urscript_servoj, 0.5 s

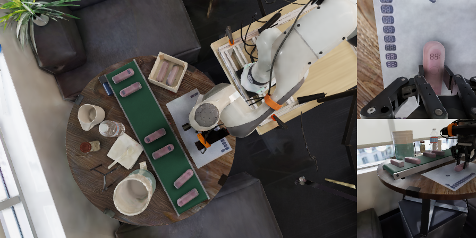R joints 6 -19 5 -146 1 127 99, 414 78 21, 0 0 -100, 100 3 0, 30. Camera 510 96 963, -3 -7 -100, -89 45 0
servoj([0.1026, -0.3337, 0.0874, -2.5427, 0.0137, 2.2129, 1.7360])
rq_move(164)

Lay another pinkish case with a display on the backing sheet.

servoj([0.1024, -0.3357, 0.0871, -2.5416, 0.0138, 2.2090, 1.7355])
rq_move(121)
